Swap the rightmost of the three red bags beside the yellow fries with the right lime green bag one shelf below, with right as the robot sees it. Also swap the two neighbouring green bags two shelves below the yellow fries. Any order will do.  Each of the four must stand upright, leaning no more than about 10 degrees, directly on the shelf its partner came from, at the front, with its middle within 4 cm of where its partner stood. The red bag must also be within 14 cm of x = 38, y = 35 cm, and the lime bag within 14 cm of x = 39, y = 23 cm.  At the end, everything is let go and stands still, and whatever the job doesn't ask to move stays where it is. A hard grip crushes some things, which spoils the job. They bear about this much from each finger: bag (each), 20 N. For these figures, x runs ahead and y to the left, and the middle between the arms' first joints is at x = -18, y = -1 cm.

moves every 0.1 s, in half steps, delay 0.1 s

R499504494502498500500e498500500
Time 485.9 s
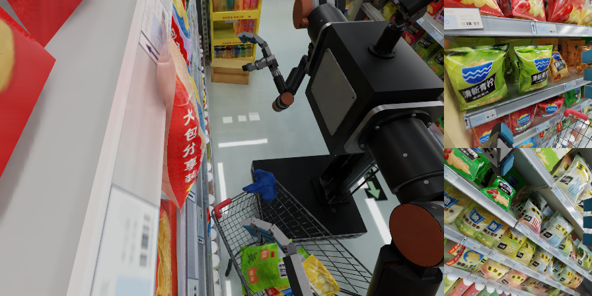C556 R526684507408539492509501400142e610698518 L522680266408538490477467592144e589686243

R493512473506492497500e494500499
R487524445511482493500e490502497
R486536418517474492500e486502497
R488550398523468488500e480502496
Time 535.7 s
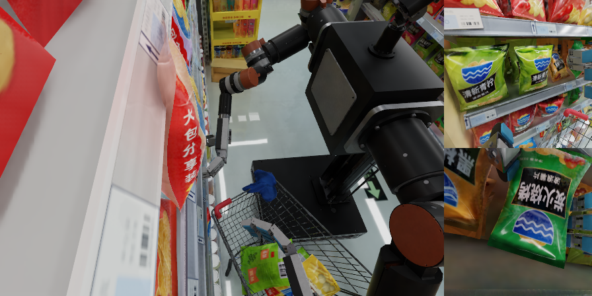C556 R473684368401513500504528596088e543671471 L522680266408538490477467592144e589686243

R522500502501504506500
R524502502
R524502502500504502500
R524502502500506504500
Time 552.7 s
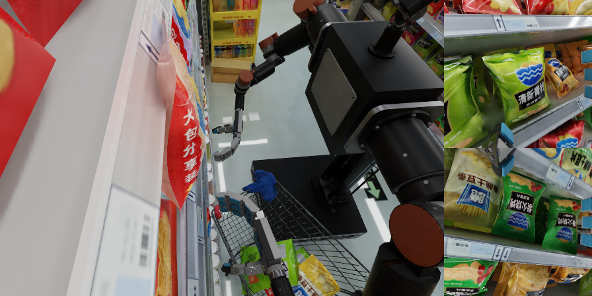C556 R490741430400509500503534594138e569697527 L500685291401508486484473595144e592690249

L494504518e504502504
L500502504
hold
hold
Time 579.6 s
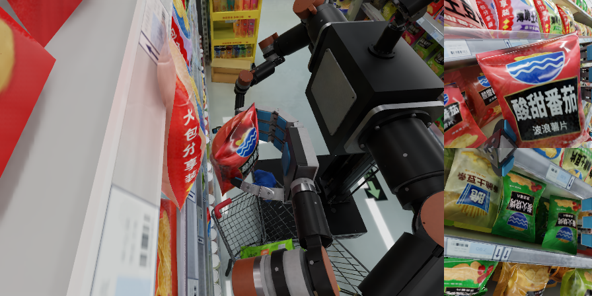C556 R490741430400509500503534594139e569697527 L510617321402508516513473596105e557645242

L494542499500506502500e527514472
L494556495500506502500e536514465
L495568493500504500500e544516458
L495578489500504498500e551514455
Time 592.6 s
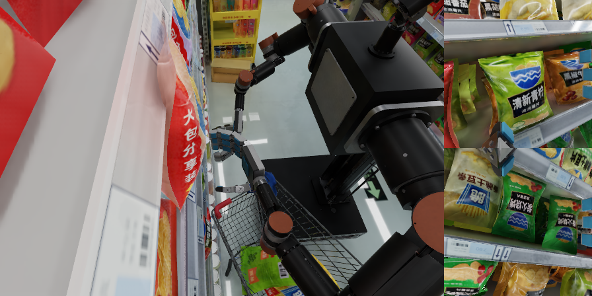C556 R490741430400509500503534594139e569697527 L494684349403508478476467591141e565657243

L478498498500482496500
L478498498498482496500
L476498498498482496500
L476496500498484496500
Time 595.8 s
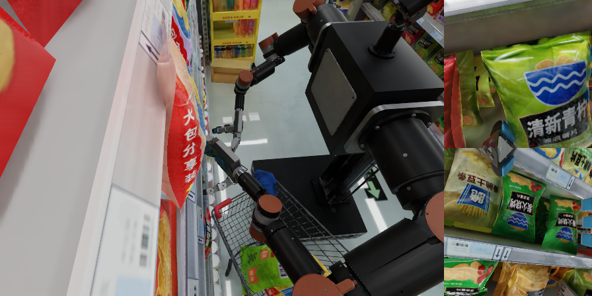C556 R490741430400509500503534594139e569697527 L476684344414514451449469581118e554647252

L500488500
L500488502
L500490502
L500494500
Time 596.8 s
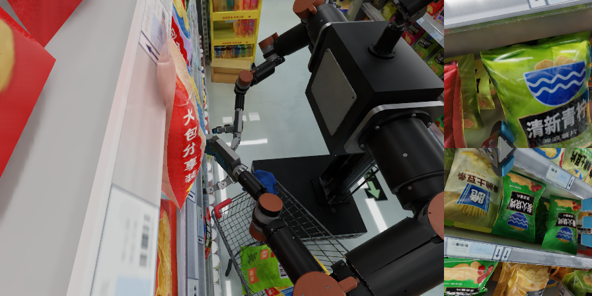C556 R490741430400509500503534594139e569697527 L477682344414513451449470581118e554645251

L514502501498506504490
L520500500497510506490
L522502498498510504490
L524500498500508502490
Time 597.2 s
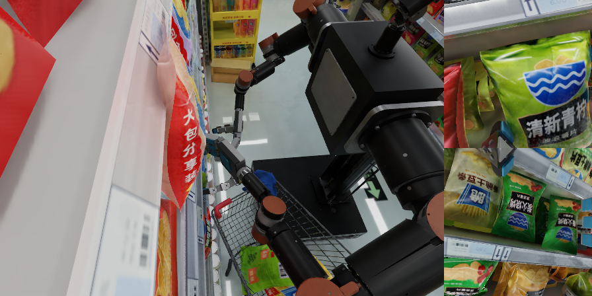C556 R490741430400509500503534594139e569697527 L481682344410510456456470584118e556647248

L524500498500510502490
L524502500500510504490
L524502498502508502490
L524502498502510502490
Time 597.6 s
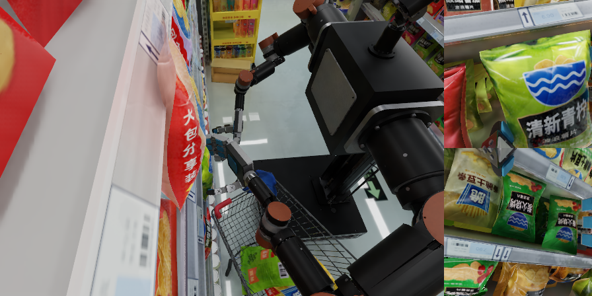C556 R490741430400509500503534594139e569697527 L486682344407508463463469587117e560650245

L524500498500510502490
L524502496500508500490
L524500498500510500490
L524500498500510500490
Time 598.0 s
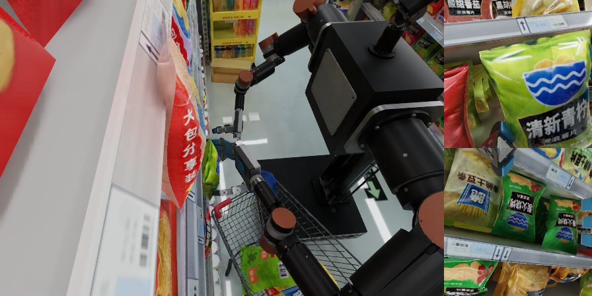C556 R490741430400509500503534594139e569697527 L492682344405507471470469590117e564653241

L522500496500510500490
L522502496500510500490
L512502497
L512500499500504500490
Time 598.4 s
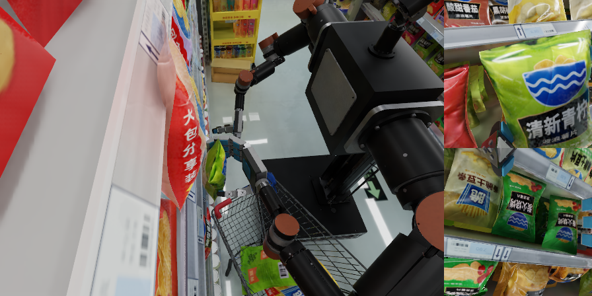C556 R490741430400509500503534594139e569697527 L496682344403507477476469592117e567654238

L516498500500506500490
L514500497500506500490
L514500497500506500490
L514500499
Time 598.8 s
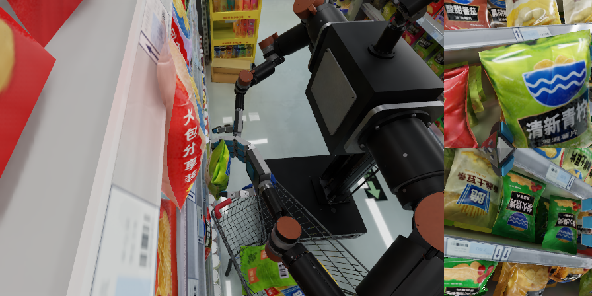C556 R490741430400509500503534594139e569697527 L499682343402507481480469593117e569655236

L512500499500504500490
L510502499500506500490
L508500499
L510498499500504500490
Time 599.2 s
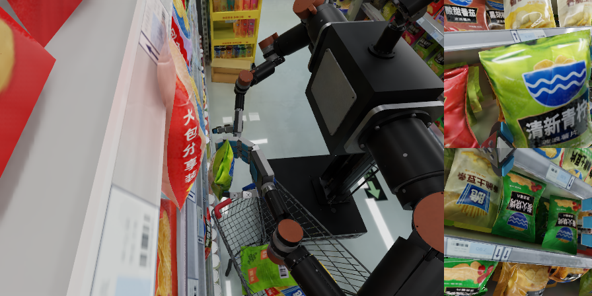C556 R490741430400509500503534594139e569697527 L502682343402507484483468593117e570655235

L510498499
L506498499500502500490
L506500499
L504500498500502500490
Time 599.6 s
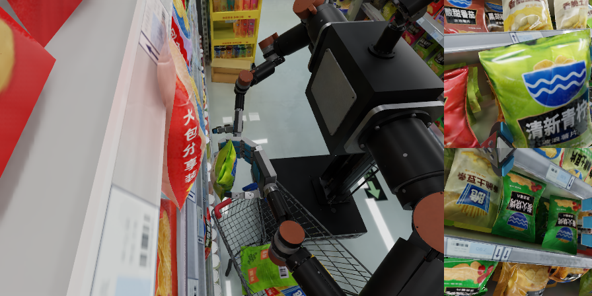C556 R490741430400509500503534594139e569697527 L503682343401507486485469594116e571654234

L508492499500504500490
L512486499500506500490
L508488499
L502490498
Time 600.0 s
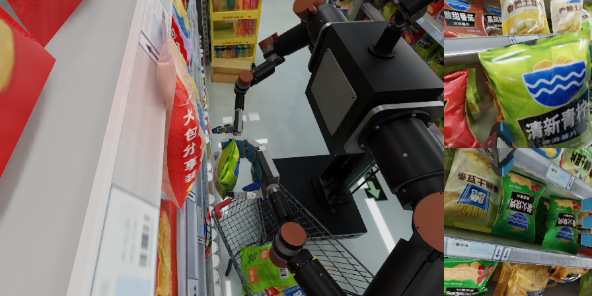C556 R490741430400509500503534594139e569697527 L505680343401507489488469594116e571653233

L502496500
hold
hold
hold
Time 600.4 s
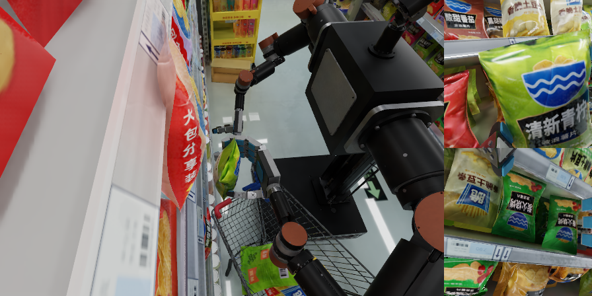C556 R490741430400509500503534594139e569697527 L505679343401507489488469594116e571653233

hold
L498494502e500502500
L494478503504504500490e498500502
L487456505508506501490e496498502
L483438506508508499490e494496503
L480420504510510501490e489496505
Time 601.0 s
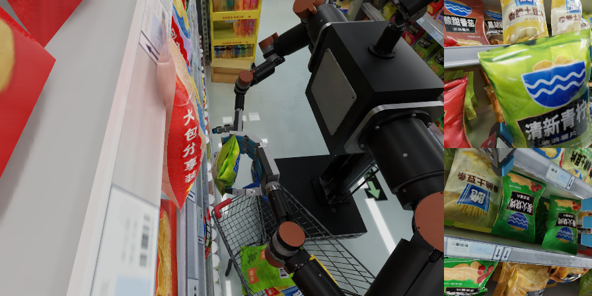C556 R490741430400509500503534594139e569697527 L504671344400508495492465593116e570652233

L480408498510510503490e489494505
L485402492508512503490e487490505
L490396483506514503490e485488507
L495396473502514502490e485488507
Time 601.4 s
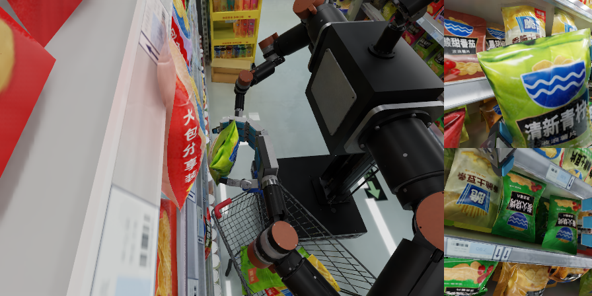C556 R490741430400509500503534594139e569697527 L501651343400508505501459591115e568650234

L497400464500512504490e483486504
L504408456497510506490e486484503
L509418449494508503490e486484503
L511428445492504503490e486484503
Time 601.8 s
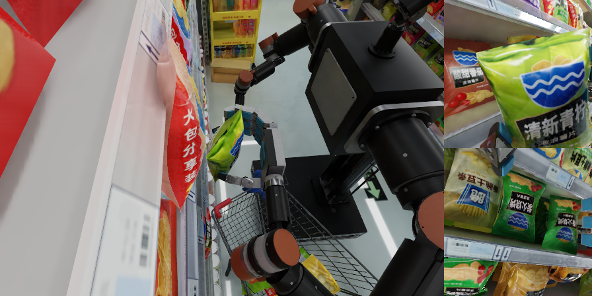C556 R490741430400509500503534594139e569697527 L503632334401507513510462592114e565647235

L511438445492502503490e488484501
L511452449492502503490e490484501
L510464455494500503490e492488499
L509474465494500501490e496490500
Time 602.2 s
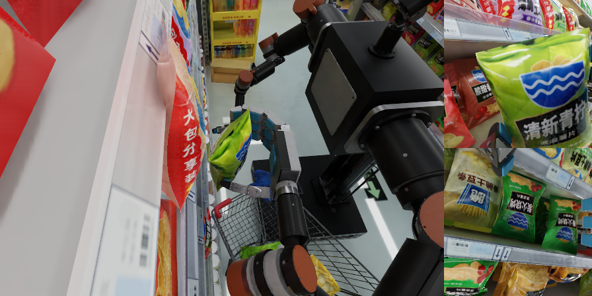C556 R490741430400509500503534594139e569697527 L505621323401506514512468594114e562644236

L504486480e496492500
L501492494e498498500
hold
hold
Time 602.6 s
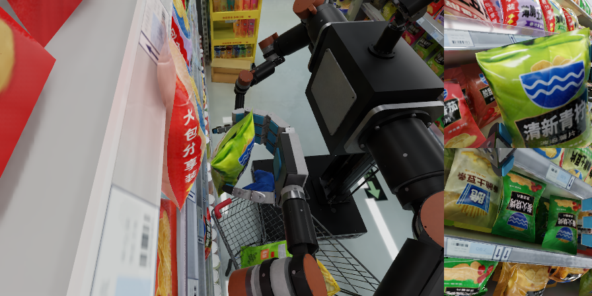C556 R490741430400509500503534594139e569697527 L506620320401506514512470595114e562643236

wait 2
L496500500500498500490
L492500497500496500490
L488500497500494500490
L482500498500490500490
